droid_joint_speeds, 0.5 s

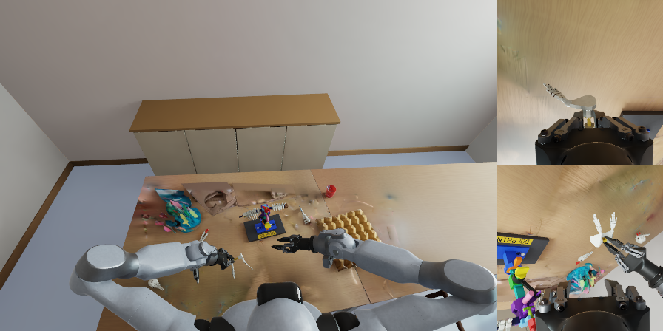R joints 81 24 -132 129 -70 10 11, 377 -66 254, 29 78 -56, -71 57 43, 54. L joints -68 -37 133 -125 106 -14 -7, 361 136 111, 22 -44 -87, 94 33 7, 15. Camera -54 53 1290, 66 -1 -75, -4 -100 -2

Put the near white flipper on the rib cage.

[-0.60, 0.24, 0.35, 0.07, 0.42, -0.42, -0.20, 0.40, -0.16, 0.16, 0.20, -0.07, 0.51, 0.25, -0.01, 1.00]
